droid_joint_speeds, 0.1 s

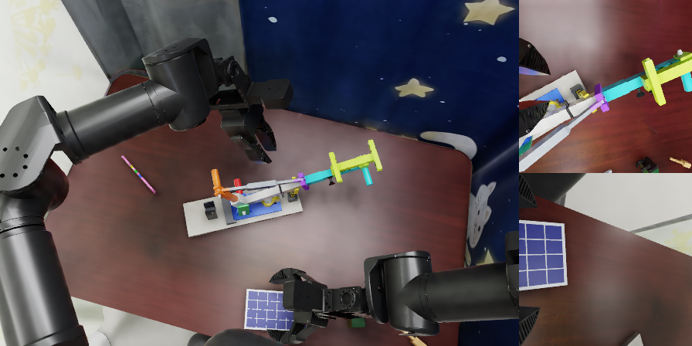R joints -122 -27 158 -137 -70 -9 1, 195 8 49, -19 68 -71, 98 19 -8, 94. L joints -102 39 -100 -86 47 37 -67, 499 91 154, -17 -47 -86, -99 6 16, 28. Camera 148 14 969, 35 9 -93, 26 -97 0

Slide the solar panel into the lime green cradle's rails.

[-0.03, 0.00, -0.01, -0.01, -0.04, 0.01, 0.00, 0.00, 0.00, 0.00, 0.00, 0.00, 0.00, 0.00, 0.00, 0.70]
